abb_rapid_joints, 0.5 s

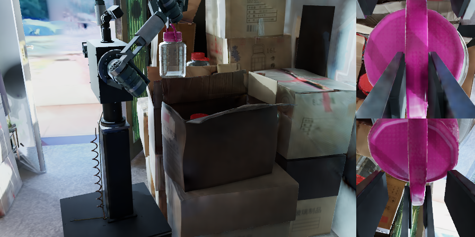R joints 41 104 14 -35 122 90 149, 390 120 1348, 13 54 -83, -98 -3 -17, 42. L joints -91 76 73 -89 -10 -80 -105, 391 168 1330, 16 -45 -88, -99 -3 -16, 12. Camera -295 -1652 1468, 35 87 -34, 93 -38 0
T_ROB_R: MoveAbsJ [40.8,104.0,13.9,-34.5,122.1,90.2,148.7], vmax, fine, tool0;
T_ROB_R: g_MoveTo 41.9;
T_ROB_L: MoveAbsJ [-91.2,76.2,72.8,-88.7,-10.5,-79.6,-105.2], vmax, fine, tool0;
T_ROB_L: g_MoveTo 11.9;

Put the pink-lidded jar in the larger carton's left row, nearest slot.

T_ROB_R: MoveAbsJ [41.3,97.9,13.0,-36.0,122.0,97.4,140.1], vmax, fine, tool0;
T_ROB_R: g_MoveTo 80.0;
T_ROB_L: MoveAbsJ [-90.8,73.5,74.0,-89.0,-8.7,-81.4,-102.6], vmax, fine, tool0;
T_ROB_L: g_MoveTo 0.0;
